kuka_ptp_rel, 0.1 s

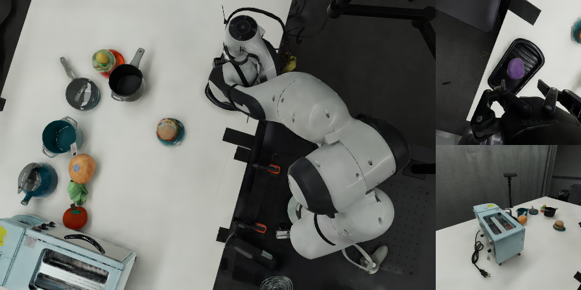R joints -48 13 0 -132 0 145 18, 353 -391 128, 0 0 -100, 91 42 0, 83. Camera 328 -43 1361, 2 -7 -100, -97 -25 0

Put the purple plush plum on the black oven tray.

PTP_REL {A1 -0.01, A2 0.07, A3 -0.02, A4 -0.01, A5 0.01, A6 0.10, A7 -0.04}
GRIP(82.6)
